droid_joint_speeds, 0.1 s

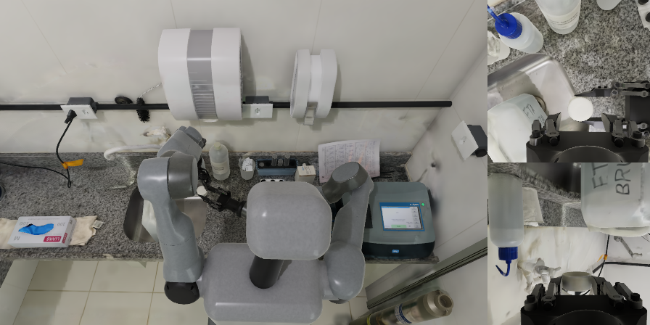R joints 26 69 -100 112 -111 -35 -37, 396 239 184, 42 91 0, -91 42 -1, 43. L joints 80 92 -24 -108 -135 42 34, 395 241 231, 1 -1 -100, -43 -90 0, 61. Camera -193 27 1265, 56 3 -83, 2 -100 -2

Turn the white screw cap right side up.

[0.00, 0.00, 0.00, 0.00, 0.00, 0.00, 0.00, 1.00, 0.11, 0.00, 0.01, -0.05, -0.11, -0.12, -0.15, 0.30]
